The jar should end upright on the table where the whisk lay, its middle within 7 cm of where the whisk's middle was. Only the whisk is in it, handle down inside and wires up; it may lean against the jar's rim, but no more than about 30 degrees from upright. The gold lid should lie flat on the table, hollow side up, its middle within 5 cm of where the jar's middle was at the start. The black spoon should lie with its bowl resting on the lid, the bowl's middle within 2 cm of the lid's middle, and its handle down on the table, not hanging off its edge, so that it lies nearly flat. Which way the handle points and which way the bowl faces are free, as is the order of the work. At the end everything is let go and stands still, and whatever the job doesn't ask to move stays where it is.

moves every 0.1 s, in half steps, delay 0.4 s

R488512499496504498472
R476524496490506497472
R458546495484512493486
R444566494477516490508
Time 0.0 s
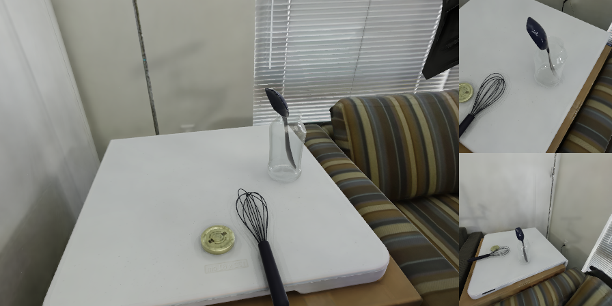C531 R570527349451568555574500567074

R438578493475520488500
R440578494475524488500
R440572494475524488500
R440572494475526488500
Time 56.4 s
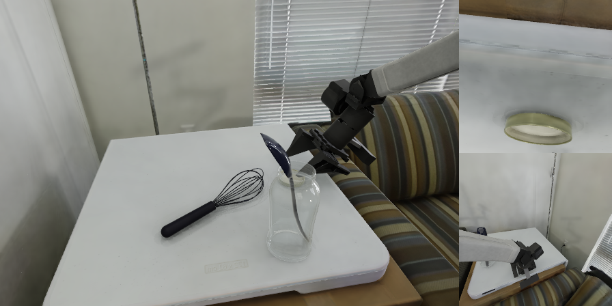C531 R536595399441581500521515403075

R506436474554474500500
R506436474554476500500
R506436472554476500500
R506440472554476500500
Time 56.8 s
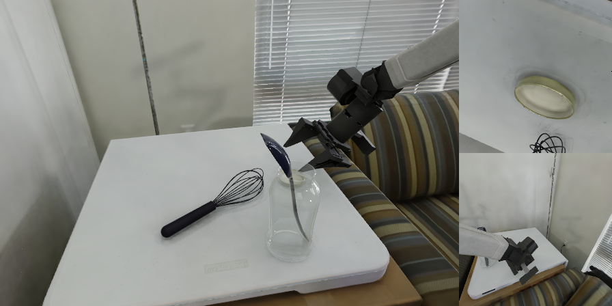C531 R536588394438578511532538413075

R508444471554476500500
R508446471554476500500
R510448469552476498500
R508448469554476500500
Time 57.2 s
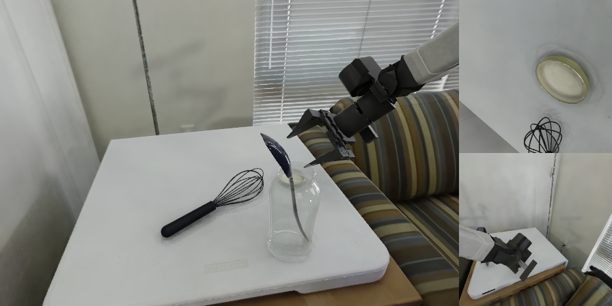C531 R537582391434572520540557428075

R508448469554476500500
R508450467554474500500
R509452465552474502500
R507452462552472502500
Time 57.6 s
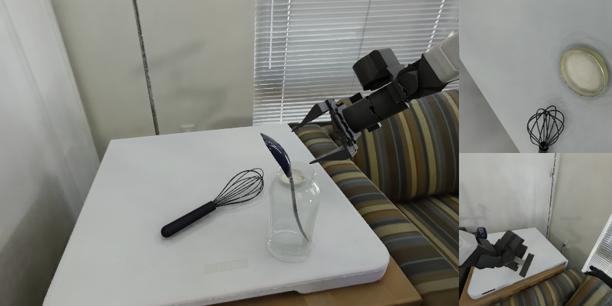C531 R538576387429564529546574450075

R507452458552472502500
R505452458552472504500
R505452456552472504500
R505456456552472504500
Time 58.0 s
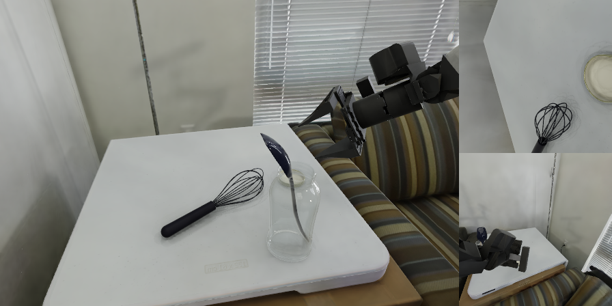C531 R540571383423553537549585480075

R505458454552472504500
R505460454552472504500
R505462454552472502500
R503462454552472502500
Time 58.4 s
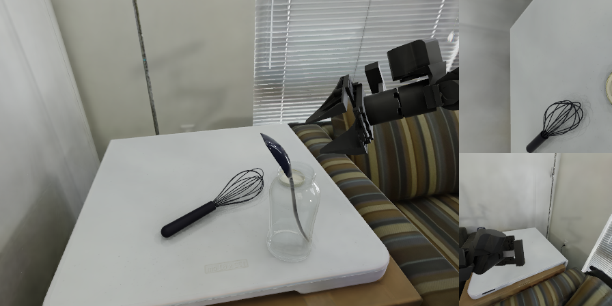C531 R542566378417541539547588508075

R503462454552470504500
R501464454552470504500
R502468452552470504500
R500470452552472504500
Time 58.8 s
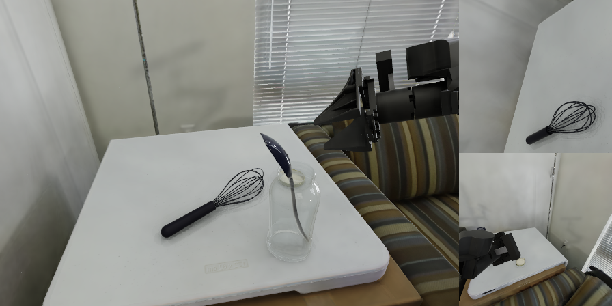C531 R543563373412529537542583536075

R500470452552472504500
R496472452552472504500
R496472450554472506500
R492476449554472506500
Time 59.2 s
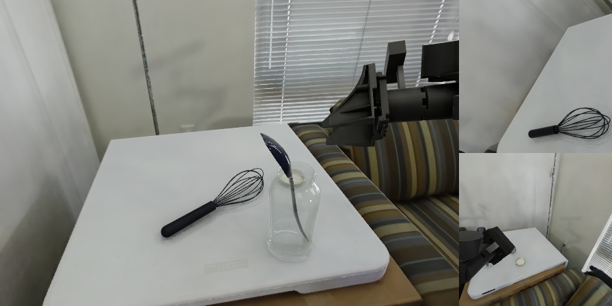C531 R543559368407519530534572560075

R492480449552472504500
R488486449552472504500
R486488451552472504500
R482496451552472504500
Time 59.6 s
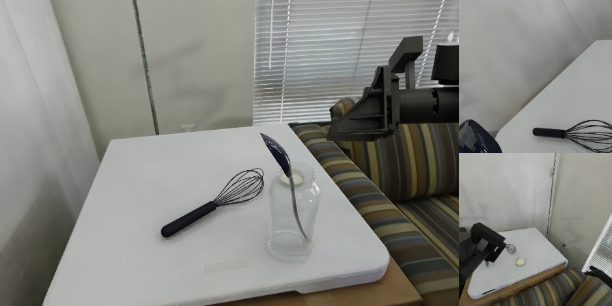C531 R543557363403509521523555581075

R480504450548474504500
R485510461536480503500
R484522467526484500500
R486526473520488499500
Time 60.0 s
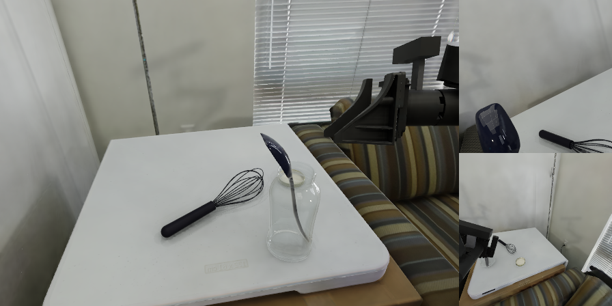C531 R541555357400502509510532594075

R486522473518488499500
R486520475518490499500
R488516477516490499500
R488516479514492499500
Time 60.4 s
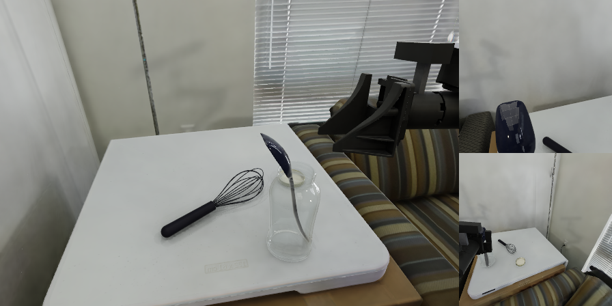C531 R538555352400499500499513599075

R488516479514492501500
R489514483512492501500
R493514485506494498500
R495508490
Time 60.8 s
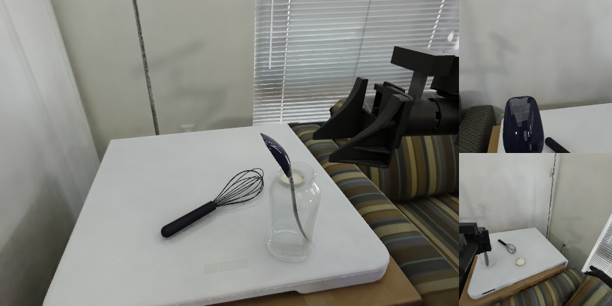C531 R536556350400499495495505600075

R495506490
R497506492
R497506492
R498506494
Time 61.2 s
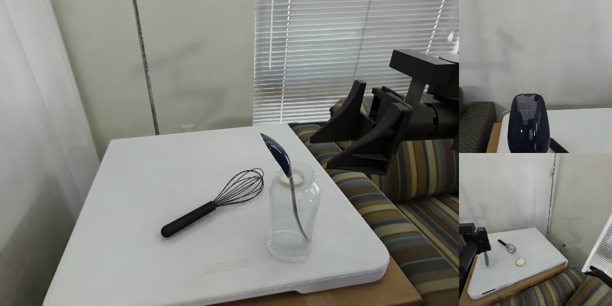C531 R535558348400498492492499600075

R498504494
R500504496
R500504498
hold
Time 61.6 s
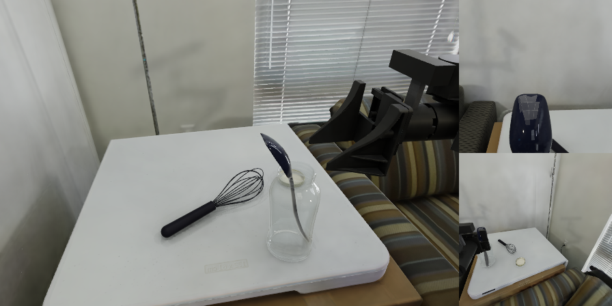C531 R534558348400499491491498600075

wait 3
R488502497
R474500496
R452500496
R440492504
R435480517506506506500
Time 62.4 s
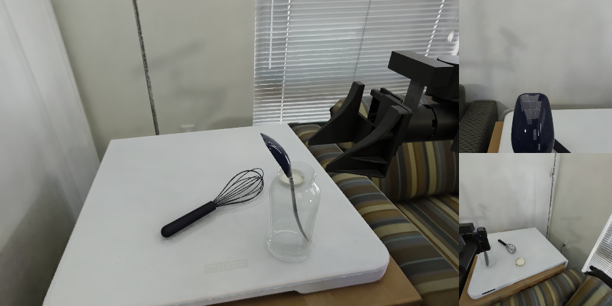C531 R534558347400499490490498600075

R448476524508510507500
R456478525506510506500
R462480523506510504500
R464480523506508504500
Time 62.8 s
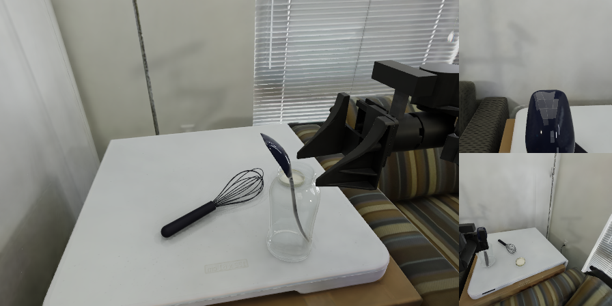C531 R528561342401501486486501599075

R466478522506508506500
R468478524506508506500
R470480522506508506500
R472478520506508504500
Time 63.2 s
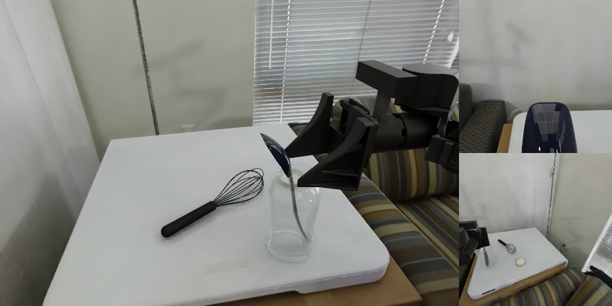C531 R522561342401501486486501599075

R472478520504508504500
R476478520506506506500
R480476523506506506500
R486480521504506506500
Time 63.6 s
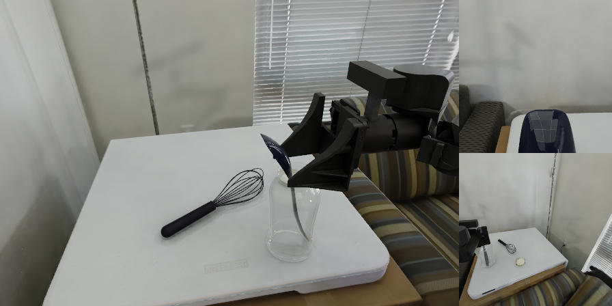C531 R519561342401501487487500599075

R486478521506506506500
R486478521506506506500
R486476521506506506500
R491480517504506504500
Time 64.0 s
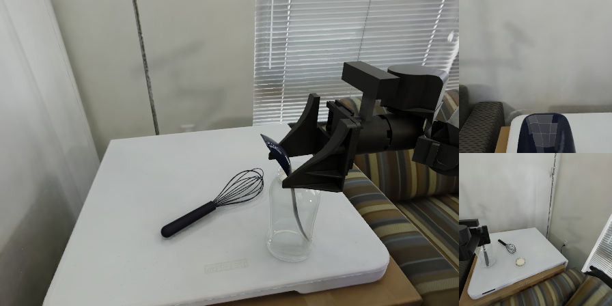C531 R518561342401501487487500599075

R495488512
R498492506
R498494502
R500496500
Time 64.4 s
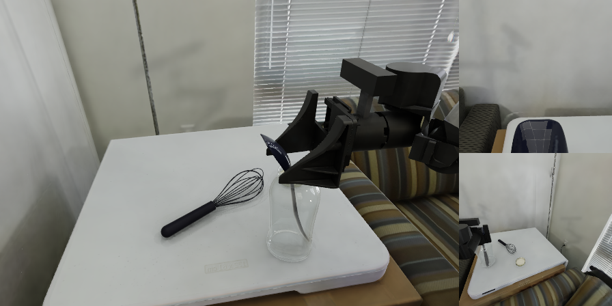C531 R516560344401500488488499599075

hold
R500496498
R500496498
R500496500
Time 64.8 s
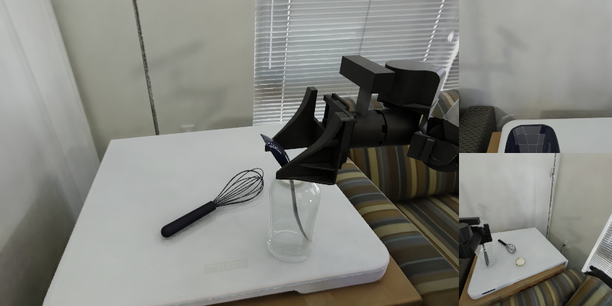C531 R516559345400500490490498599075

R500496500
R500496500
R500496498
R500496498
R500496500
R500496500
R500496500
R500496500
R500496500
R500496500
R500496500500500502495
R500496500500500502495
R500496498500500502489
R500496498502500502489
R500498498500500500489
R500500500500500500489
R500500498500500500489
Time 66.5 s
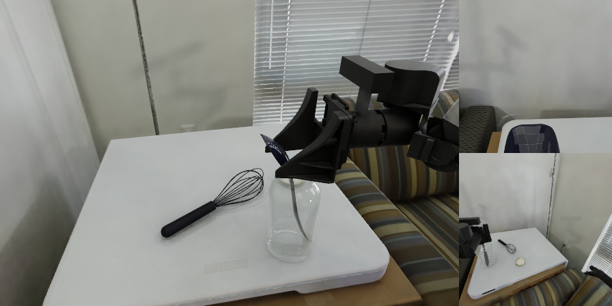C531 R516559345400500490490499600068

R500500500500500500489
R500500500500500500489
R502500500500500500495
R502500500500500500495
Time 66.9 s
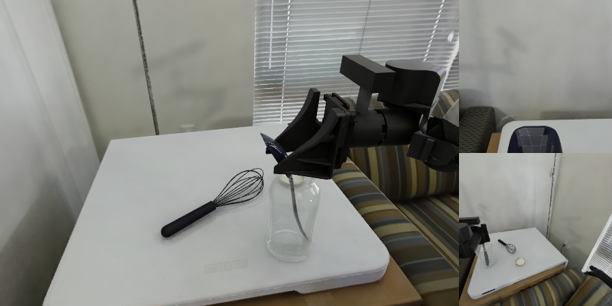C531 R516559345400499490490498599051

R502500500500500500495
R502500500500500500505
hold
hold
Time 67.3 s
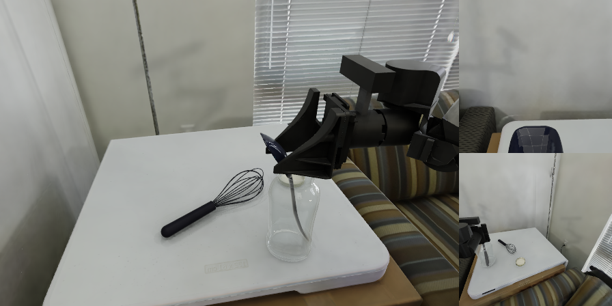C531 R516559345401499490490498599050

R500496498
R498490496500500502500
R497476492500500506500
R495462488497500508500
R497448488497500512500
R501440492495500514500
R510436499493502514500
R516436503491502513500
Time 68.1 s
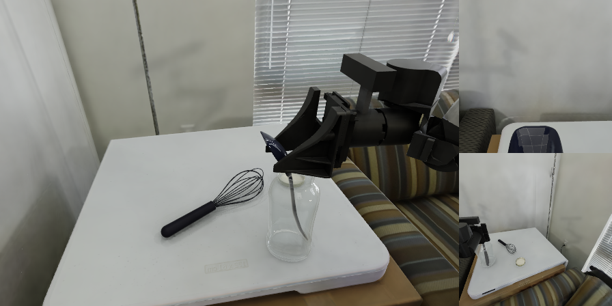C531 R516557345401498490490497599050

R520430507491502513500
R521430508491500511500
R515430509492502505500
R510424507494500504500
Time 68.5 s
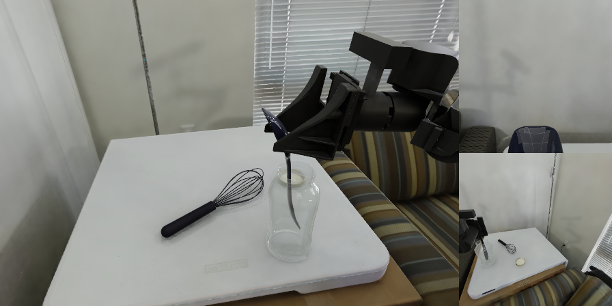C531 R515547343401489489489496599050

R498414502
R490404503
R486398503
R484398503504502504500
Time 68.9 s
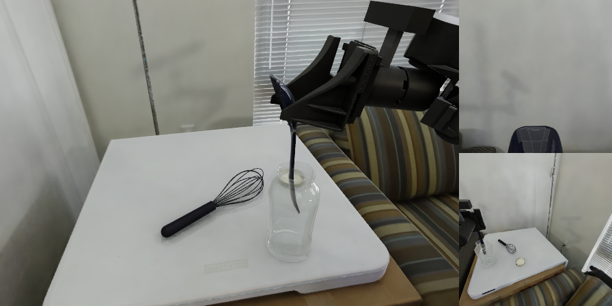C531 R517536344402484490490499599050

R482396499504502504500
R482394497504502506500
R486408499506502506500
R490428501504504506500
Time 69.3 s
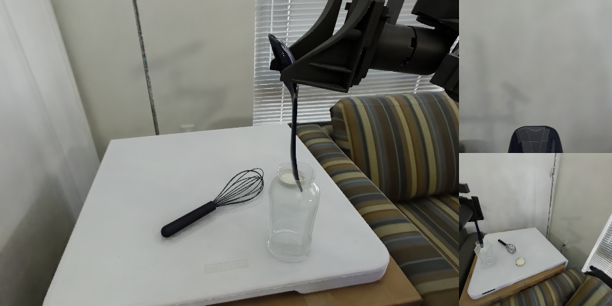C531 R516524344402484490489501599050

R494458504502504504500
R494478504
R496488504
R496486502
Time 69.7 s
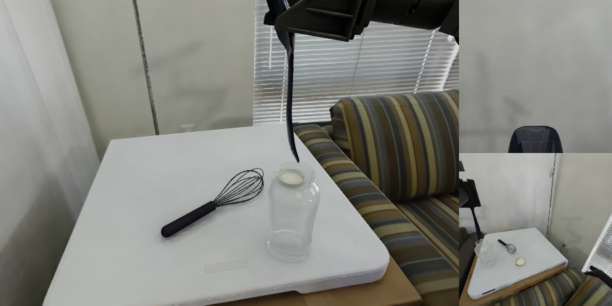C531 R513509344402483489489501599050

R496486502
R496486502
R498486502
R498490502
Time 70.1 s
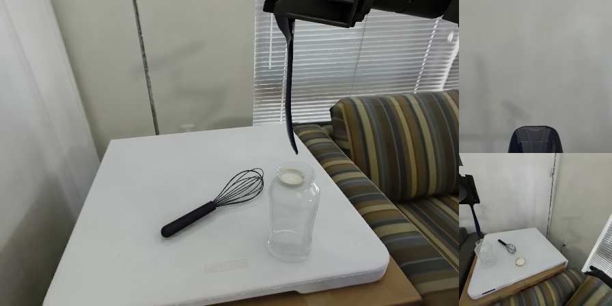C531 R513506344402483489489500599050

R500494500
hold
hold
hold
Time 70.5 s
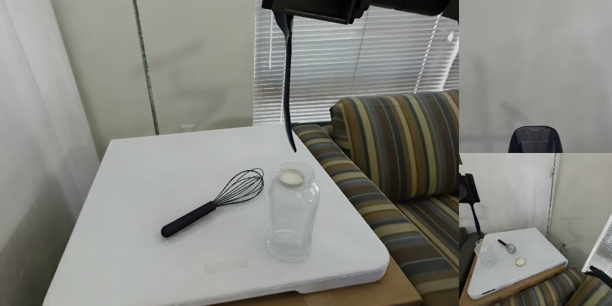C531 R513505344402482490490500599050

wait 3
R504500504498502496500
R508500507496506494500
R515500519495516488500
R522502532491524481500
R526514552491530479500
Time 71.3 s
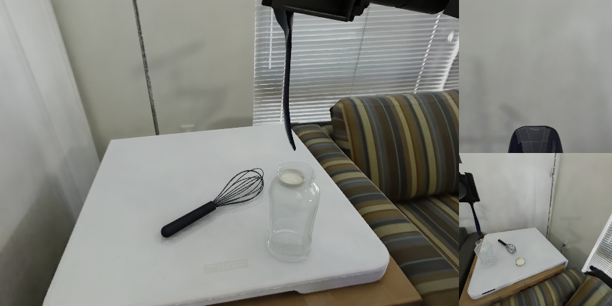C531 R513505344402483491490501600050

R527524568492534477500
R524544578490534475500
R524558586490536475500
R518552578493530481500
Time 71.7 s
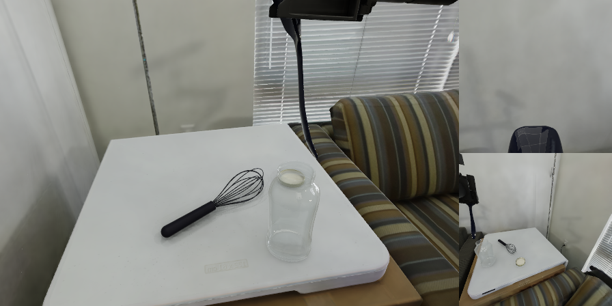C531 R515507345400494498497510599050

R515564575493528481500
R512582579490526477500
R510598581486526475500
R510610583484528473500
